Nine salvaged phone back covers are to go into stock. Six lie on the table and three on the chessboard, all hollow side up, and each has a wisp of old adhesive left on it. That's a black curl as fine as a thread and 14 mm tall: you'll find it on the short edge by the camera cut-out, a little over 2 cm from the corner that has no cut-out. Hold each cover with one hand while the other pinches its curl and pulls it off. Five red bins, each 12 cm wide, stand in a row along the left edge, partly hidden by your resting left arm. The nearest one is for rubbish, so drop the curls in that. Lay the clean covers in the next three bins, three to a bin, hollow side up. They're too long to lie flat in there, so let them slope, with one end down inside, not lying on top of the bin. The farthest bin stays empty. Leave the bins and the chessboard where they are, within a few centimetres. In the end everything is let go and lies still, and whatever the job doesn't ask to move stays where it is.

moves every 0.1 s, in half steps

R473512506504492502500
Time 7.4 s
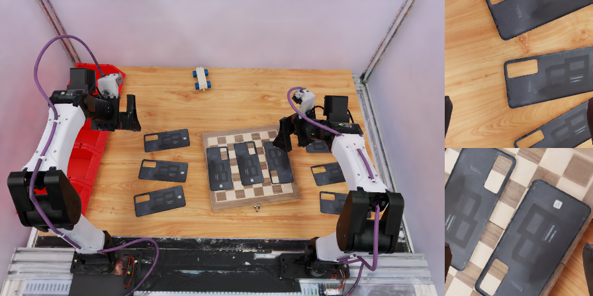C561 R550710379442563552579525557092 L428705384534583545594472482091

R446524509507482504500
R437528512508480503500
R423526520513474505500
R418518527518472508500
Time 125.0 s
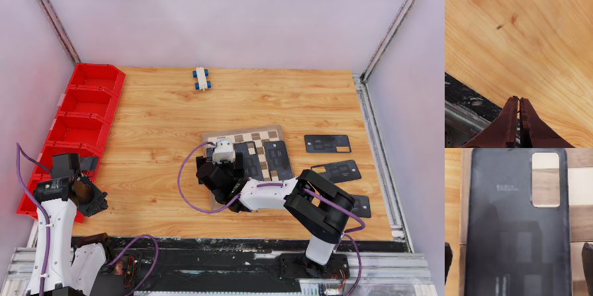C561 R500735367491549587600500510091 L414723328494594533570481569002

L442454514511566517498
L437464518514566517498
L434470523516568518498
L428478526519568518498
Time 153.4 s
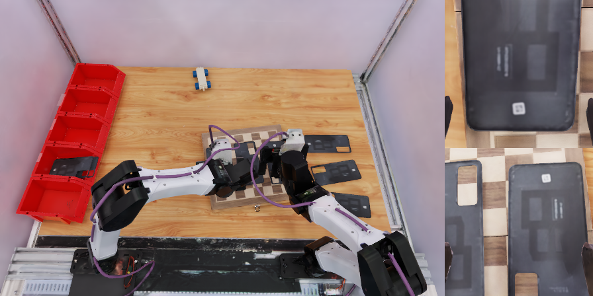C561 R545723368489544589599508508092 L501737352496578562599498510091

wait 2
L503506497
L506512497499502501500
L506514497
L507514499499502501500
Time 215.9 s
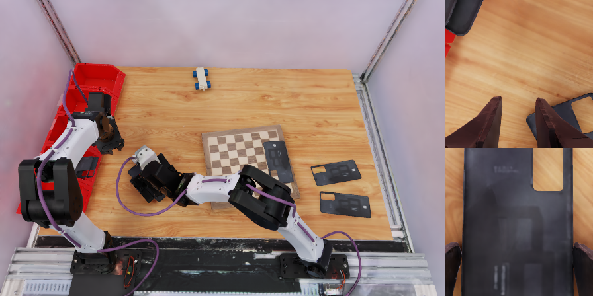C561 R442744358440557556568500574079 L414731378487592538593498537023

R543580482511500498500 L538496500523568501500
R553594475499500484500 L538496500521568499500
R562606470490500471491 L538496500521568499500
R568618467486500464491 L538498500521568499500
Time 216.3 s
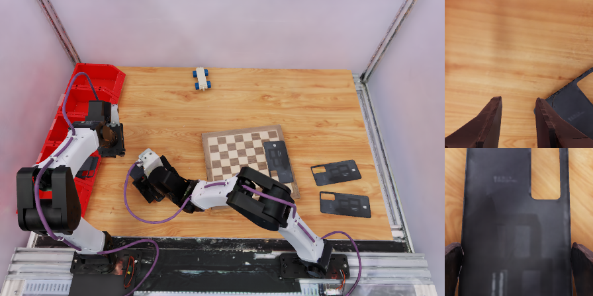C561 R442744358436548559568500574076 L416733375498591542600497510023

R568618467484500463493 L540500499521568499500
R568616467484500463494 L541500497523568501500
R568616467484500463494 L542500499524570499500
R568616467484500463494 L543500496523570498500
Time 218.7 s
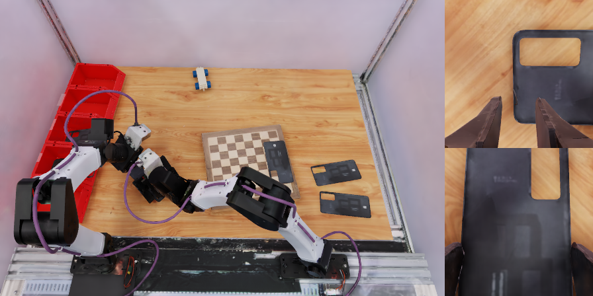C561 R442744358436548559568500574076 L427739369535583542573504432023

R568616467484500463500 L499504496
R568616467484500463500 L497504497
R568616467484500463500 L497502497
R568616467484500463500
R568616467484500463500
R568616467484500463500 L493506498497496500500
R568616467484500463500 L490510498496496501500
R568616467484500463500 L487516498493494501500
R568618467484500463500 L485520498490494501500
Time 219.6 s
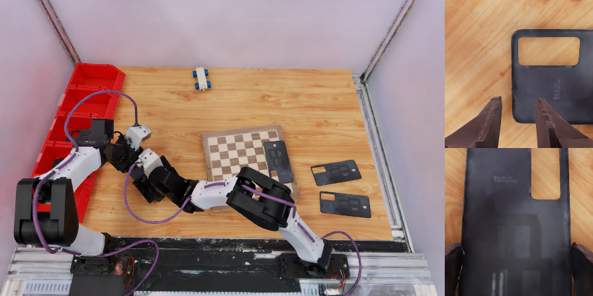C561 R442744358436548559568500574076 L427739369535584542573503431023

R568616467484500463500 L483524499490494501500
R568616467484500463500 L486526500490494501500
R568616467484500463500 L486524502490494501500
R568616467484500463500 L489520505492494500500
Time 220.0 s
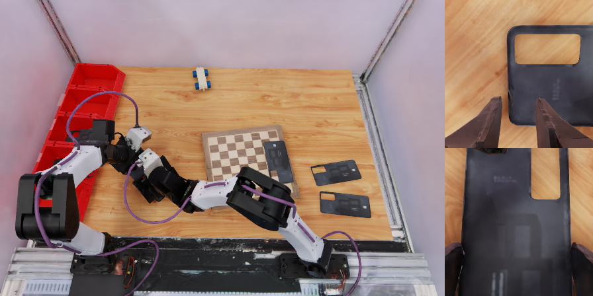C561 R442744358436548559568500574076 L427742368535585539573501432023

R568616467484500463500 L489518505493496501500
R568616467484500463500 L488512508493496501500
R568616467484500463500 L490506510496496501500
R568616467484500463500 L488504511
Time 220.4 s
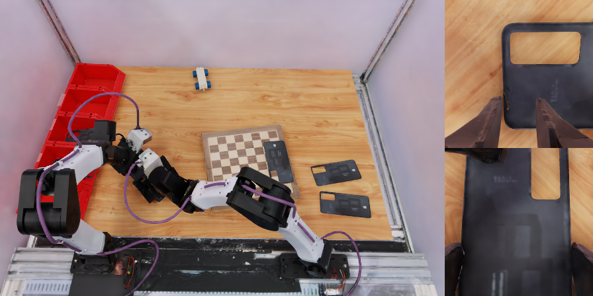C561 R442744358436548559568500574076 L427744368535586536573499432023

R568616467484500463500 L488500511
R568616467484500463500 L490500512
R568616467484500463500 L490500512
R568616467484500463500 L490500510
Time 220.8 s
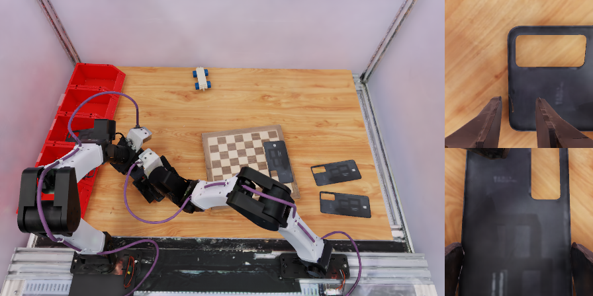C561 R442744358436548559568500574076 L427744369535586536573499432023

R568616467484500463500 L491500505
R568616467484500463500 L494500500
R568616467484500463500
R568616467484500463500
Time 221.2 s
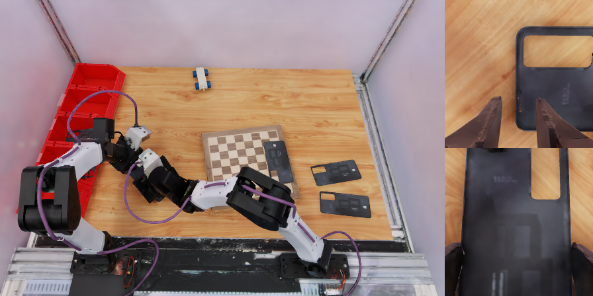C561 R442744358436548559568500574076 L426744369535586536574499433023

R568616467484500463500
R568616467484500463500
R568616467484500463500
R568616467484500463500
R568616467484500463500 L500500500500498500477
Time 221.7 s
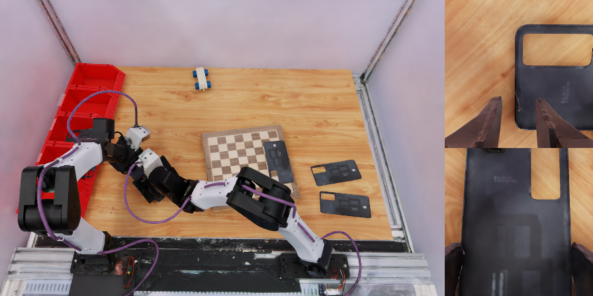C561 R442744358436548559568500574076 L426744369534587536574499433019

R568616467484500463500 L500500500500498500477
R568616467484500463500 L500500500500500500485
R568616467484500463500
R568616467484500463500
R568616467484500463500
R568616467484500463500 L501494507504500499499
R568616467484500463500 L501490513507500499499
R568616467484500463500 L502482517510500499499
R568616467484500463500 L504474519514500498499
R568616467484500463500 L499462520518500499499
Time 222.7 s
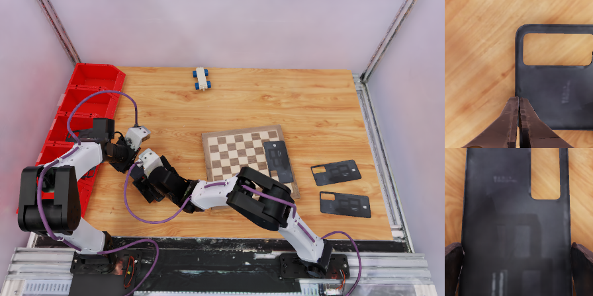C561 R442744358436548559568500574076 L426744369534587536574499433001

R568616467484500463500 L497450520521498499499
R568616467484500463500 L497442520524498499499
R569618466484500463500 L494438517524496499499
R569618466484500463500 L494454514518498499499
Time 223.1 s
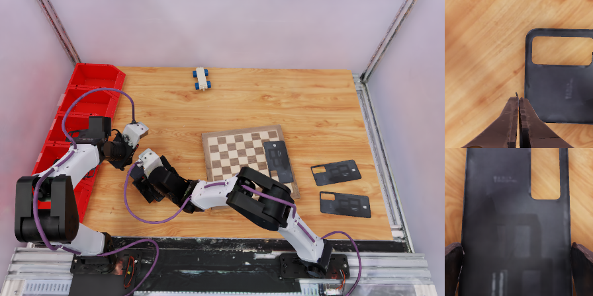C561 R442744358435548559568500574076 L425738371534583544574504433001

R569616466484500463500 L496474507511498500499
R569616466484500463500 L498488504
R569616466484500463500 L500490503
R569616466484500463500 L500490503
R569616466484500463500 L500490503
R569616466484500463500 L500490503
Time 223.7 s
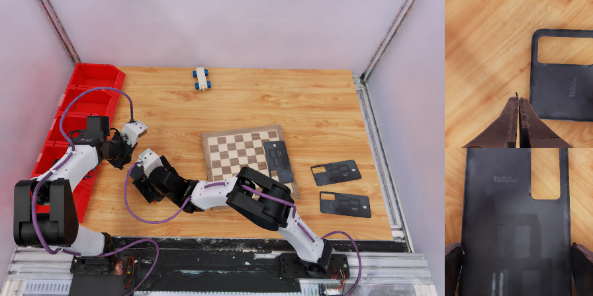C561 R442744358435548559568500574076 L425736372534583545575506434001

R569616466484500463500 L501492501
R569616466484500463500 L501496501
R569616466484500463500
R569618466484500463500 L501504499
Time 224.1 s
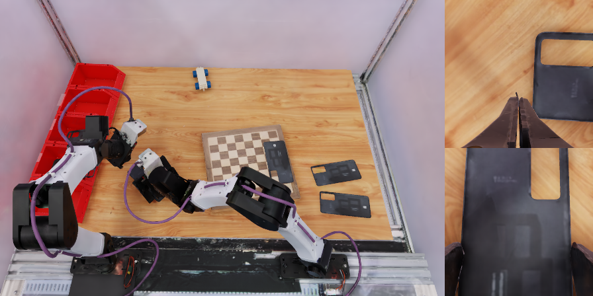C561 R442744358435548559568500574076 L425734372534581547575508434001

R569616466484500463500 L500506497
R569616466484500463500 L502506496
R569616466484500463500 L502506496
R569616466484500463500 L500504497
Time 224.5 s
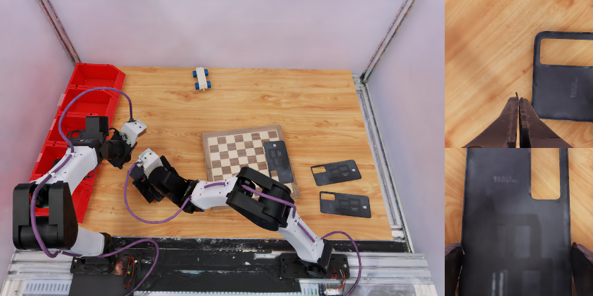C561 R442744358435548559568500574076 L425735372534582547575507434001

R569616466484500463500
R569616466484500463500
R569616466484500463500
R556596472485500470500 L488490490497492500499
R543574479489500477500 L474478481497484500499
R532552484492500483500 L448454461496470498499
R519532491496500490500 L428436444493458498499
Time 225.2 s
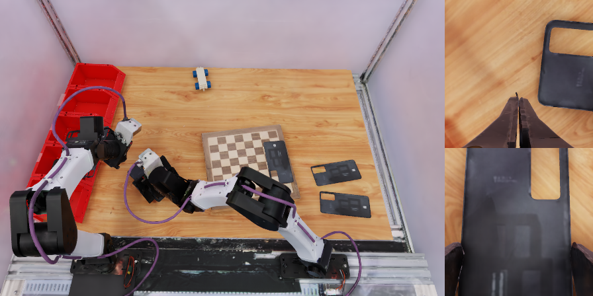C561 R442744358435548559568500574076 L420731370530581551580508441001

R511520495497500494514 L424436434489454497499
R503506497499500499500 L429444432485456495499
R499498501501500501496 L443456441485462495499
R494486503503500506500 L442460444487464495499
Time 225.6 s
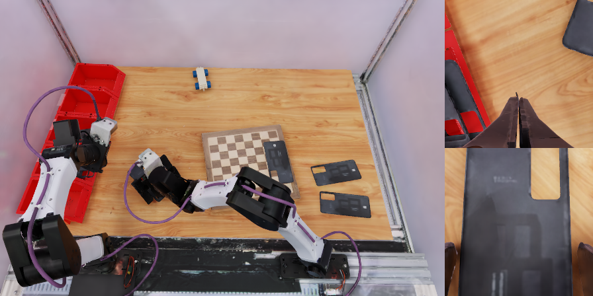C561 R442744358435548559568500574081 L409723362519582554592505461001

R489474505505500509500 L438462443489462497499
R486468508505500511508 L442464447490466495499
R480454511508500514516 L438470448492466497499
R477440513509502519515 L437478447492466497499
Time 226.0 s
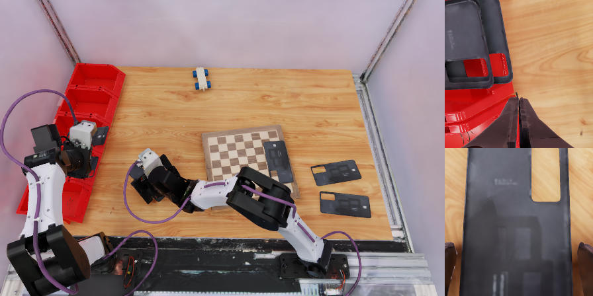C561 R441743359435548559568500574088 L399720354509584554598502479001

R474434513512502522507 L440484447493468496499
R478420512511502523500 L437486444493468496499
R483406511512502524500 L437488444493470496499
R487396509512502524500 L442488447494472497499
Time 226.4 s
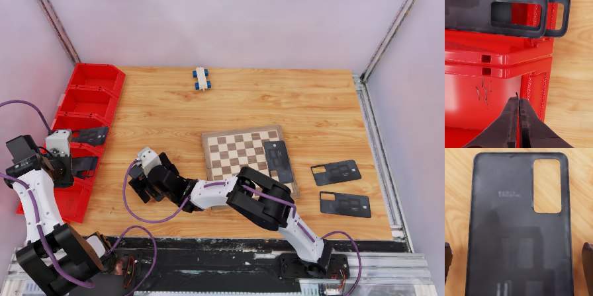C561 R440741359434545560568501574091 L388720345499586552600500502001

R512396513505506520500 L445502453497478497499
R539400518498510515500 L448516456497480497499
R564418519491514508500 L446530457497482497499
R591450519480516499500 L464546468499490496499
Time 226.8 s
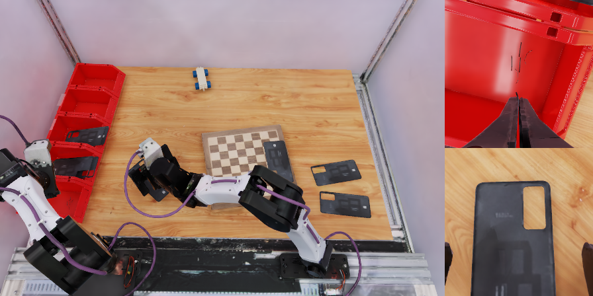C561 R443729362434541562570505571091 L378722337490587549598501518001

R607482515473518492500 L478556482
R614500508469518488500 L489556494502506496499
R592506499473514489500 L491538503504508499499
R589504496473512489500 L491528508504506499499
